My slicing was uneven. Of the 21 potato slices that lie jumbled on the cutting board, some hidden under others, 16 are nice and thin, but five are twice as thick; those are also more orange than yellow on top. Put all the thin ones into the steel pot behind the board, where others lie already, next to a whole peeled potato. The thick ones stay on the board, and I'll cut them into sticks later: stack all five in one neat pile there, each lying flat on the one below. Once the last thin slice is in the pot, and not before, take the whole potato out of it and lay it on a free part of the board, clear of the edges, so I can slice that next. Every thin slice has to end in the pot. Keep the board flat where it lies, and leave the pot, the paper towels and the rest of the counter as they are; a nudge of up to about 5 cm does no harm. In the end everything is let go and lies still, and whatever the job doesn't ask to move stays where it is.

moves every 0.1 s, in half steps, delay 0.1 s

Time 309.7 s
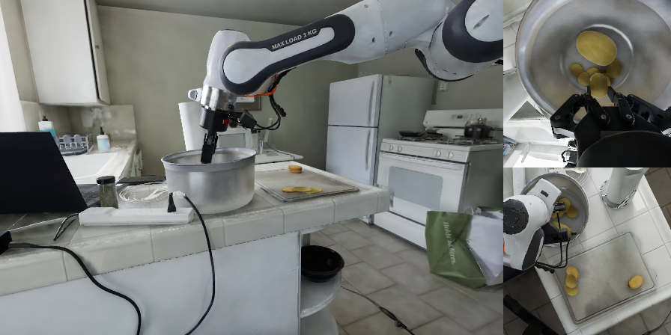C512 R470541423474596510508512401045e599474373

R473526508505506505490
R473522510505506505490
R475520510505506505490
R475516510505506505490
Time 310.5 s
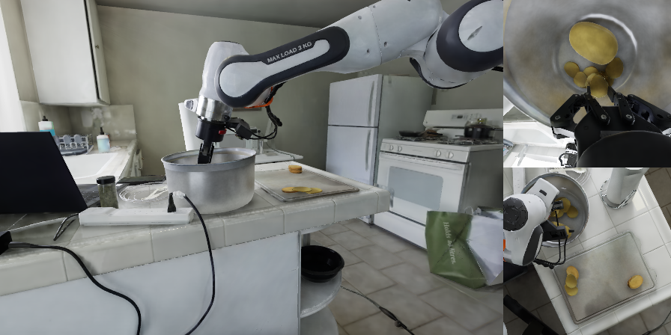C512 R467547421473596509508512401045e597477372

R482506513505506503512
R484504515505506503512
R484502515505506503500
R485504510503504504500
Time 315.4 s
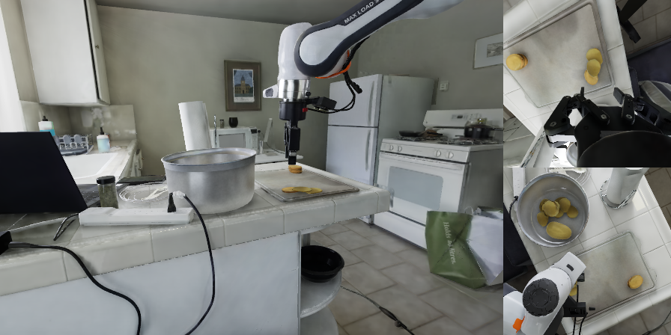C512 R532539434497600506498506400071e631443366

R527530506494500501500
R523522505494500503500
R519520507494500503500
R515518508
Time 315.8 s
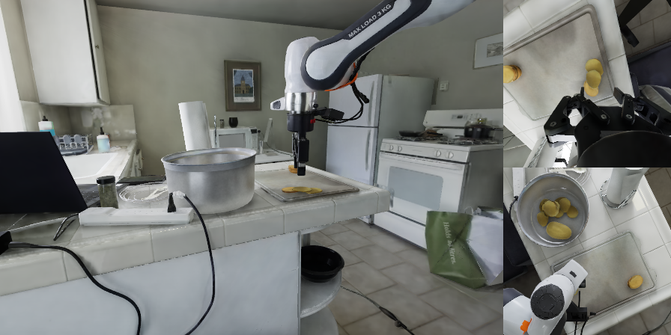C512 R538547434500600504497504400071e633443367

R511514508
R507508509497500505500
R505506507
R505502507
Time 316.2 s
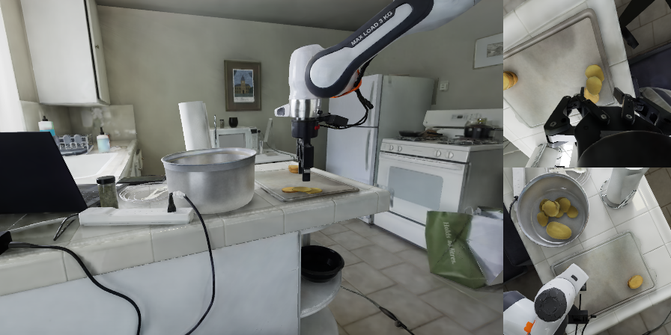C512 R541550434501600504497504400071e633443367

R501500508
R501500510
R501500510
R499498510
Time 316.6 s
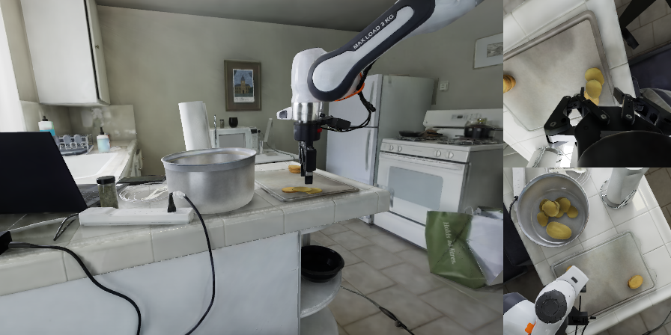C512 R543552434501600504497504400071e633443367

R498494510
R494490511
R491488509
R491488509
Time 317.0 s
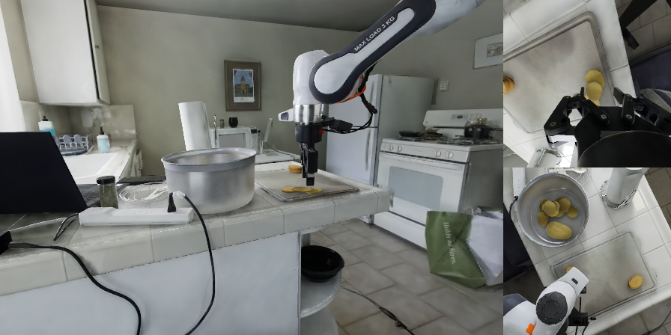C512 R543553434501600504497504400071e634442367

R491490507
R493492505
R492496503
R492498501
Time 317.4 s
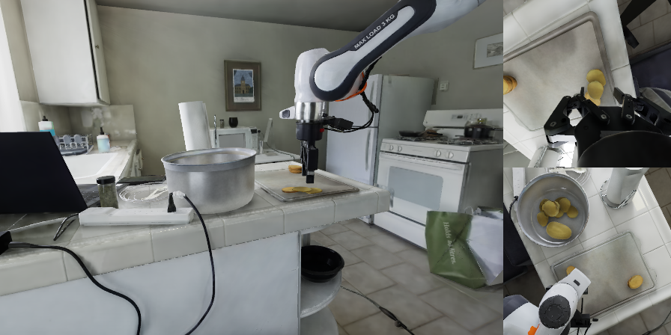C512 R543552435499600503497503400071e634442367

R492500501
R492500501
R494502499
R496504499
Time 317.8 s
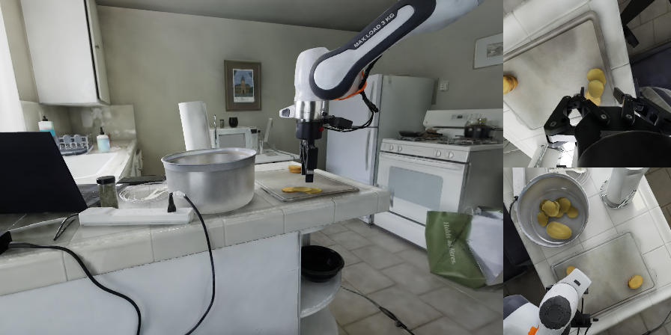C512 R543551435498600503497503400071e634442367

R498504500
R498504500
R498504502
R498504502
hold
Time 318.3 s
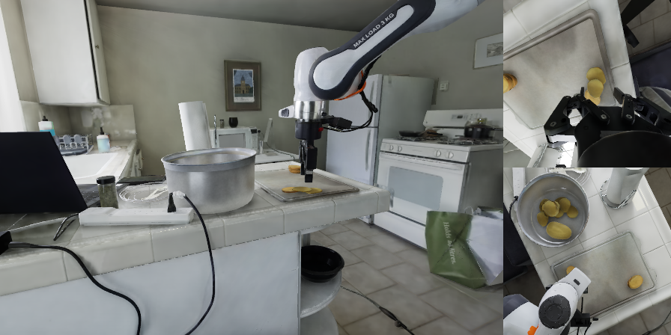C512 R542552435498600503497503400071e634442367

hold
hold
hold
hold
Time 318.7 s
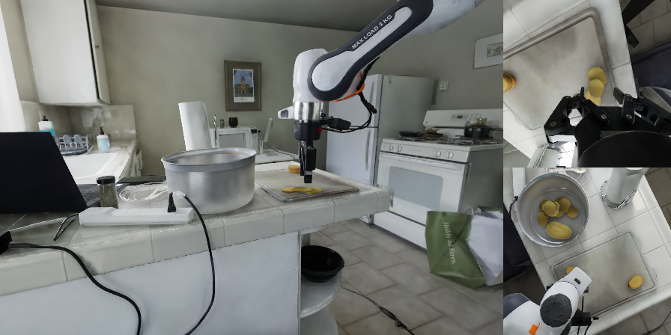C512 R542552436498600503497503400071e633443367

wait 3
R500514500500500502500
R496528503499500508500
R494538503501500508500
R495544507501498506500
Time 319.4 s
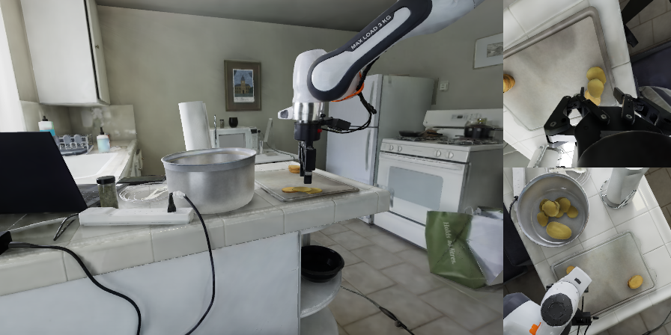C512 R542553435498600502497502400071e633443368

R499542504
R499536504
R499528504
R499522504
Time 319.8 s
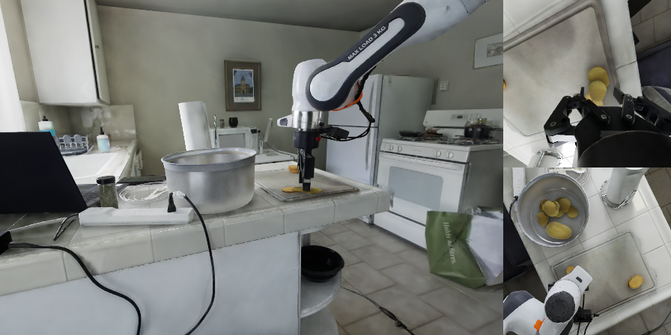C512 R541559436497600501496501400071e631445369

R499518504
R499514504503498506500
R500514502503498506500
R502512502
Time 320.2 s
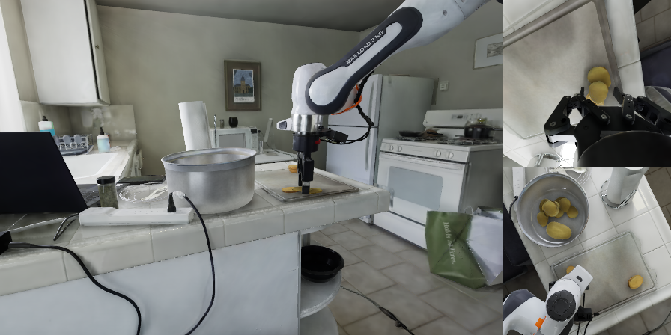C512 R541560436497600501496501400071e630445370

R506512499503498504493
R506510499503498504493
R506508499503498504486
R508504497503498504493
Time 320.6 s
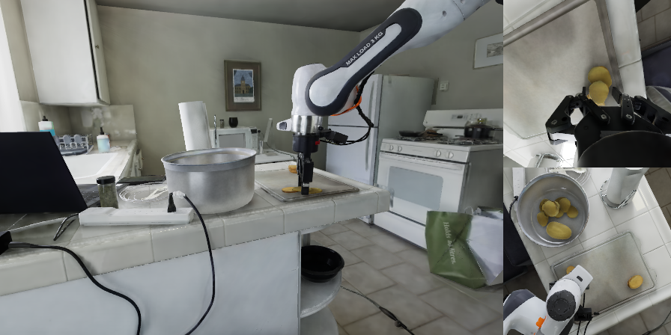C512 R540561436497600501496501400064e630445370

R510504497503498504486
R511506494503498504493
R511506494503498504486
R515506492502498502493
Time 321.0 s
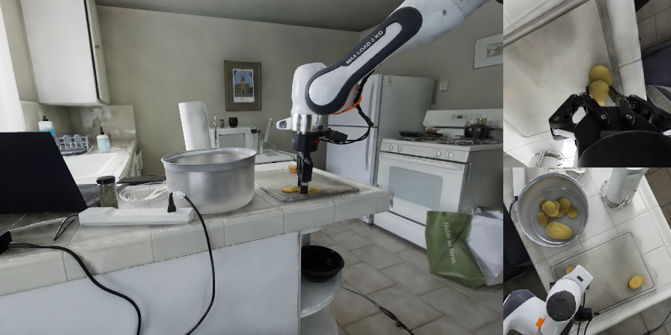C512 R540560437496600502496502400050e630445370

R515506492502498502485
R515506492502498502490
R515506492502498502490
R515506492502498502490
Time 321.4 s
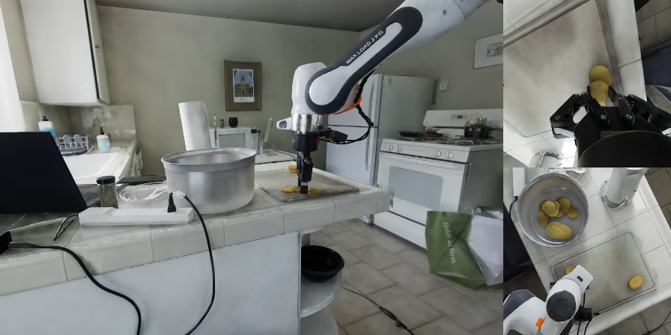C512 R540560437496600502496502400045e631445370

R515506492
R515508492
R515508492
R515508492
R513508494
R510500497
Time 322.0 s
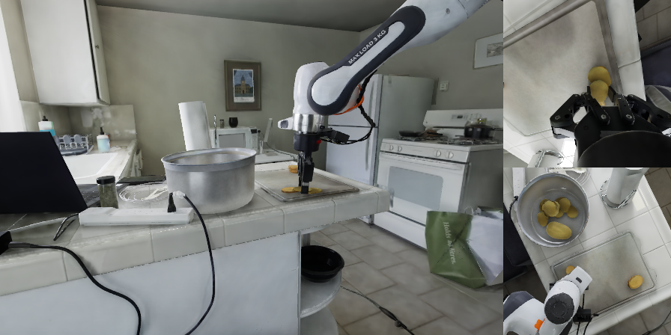C512 R541560436495600503496502400045e631445369

R506490499
R504472499
R502454500
R504446499
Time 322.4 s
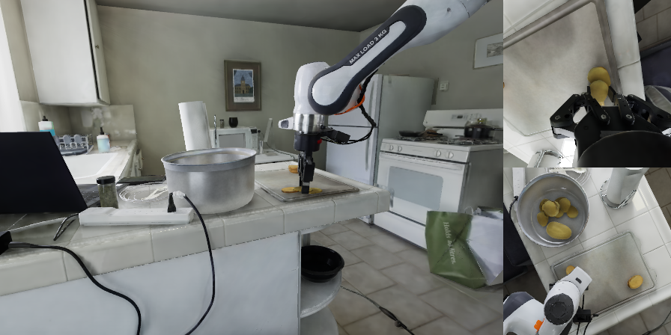C512 R541559436495600503497502400045e632444369

R504442499
R502448500
R500458500
R498472500
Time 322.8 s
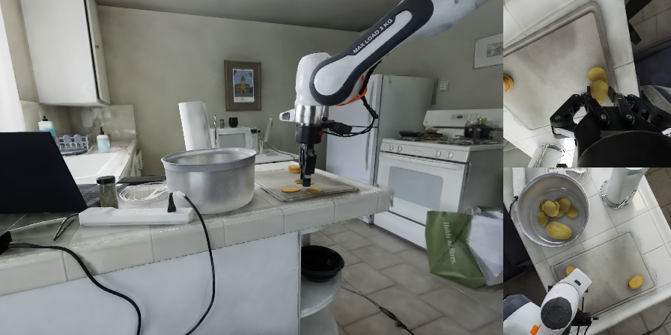C512 R542554436495600503497503400045e634443367

R496480501
R494484501
R494486501
R494486501
R494486503
